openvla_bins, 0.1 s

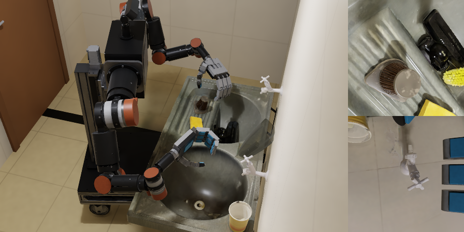R 152 192 1947, 80 58 -17, -59 81 -2, 42, tips -99 -62 138, -104 -119 139, -77 -133 135, -51 -149 132. L 194 -158 2533, -26 69 67, 87 48 -15, 99, tips -104 48 144, -132 167 143, -102 181 142, -71 192 139. Base. Head 0 43. Camera 1720, 0 -73 -69

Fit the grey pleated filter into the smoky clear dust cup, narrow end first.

126 112 141 132 122 117 81 128 128 128 128 128 128 128 128 128 128 128 128 129 132 128 129 128 128 174 128 128 128 128 128 128 128 128 128 128 128 128 128 128 128 128 128
